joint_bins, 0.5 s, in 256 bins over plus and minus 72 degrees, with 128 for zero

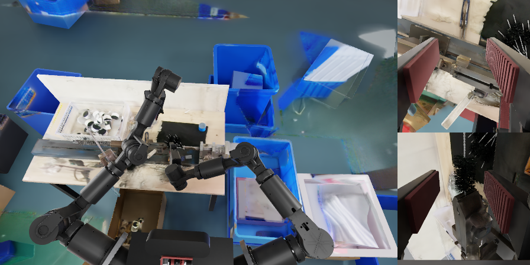R joints 12 100 -11 -69 43 71 -150, 517 129 168, 78 26 -57, -60 5 -80, 46. L joints -25 101 -147 -18 59 121 -37, 619 241 307, 5 25 -97, 31 -92 -23, 48. Camera -89 -45 1320, 53 2 -85, 6 -100 2

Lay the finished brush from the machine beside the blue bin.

126 129 128 134 127 125 125 140 128 128 128 128 128 128 128 143
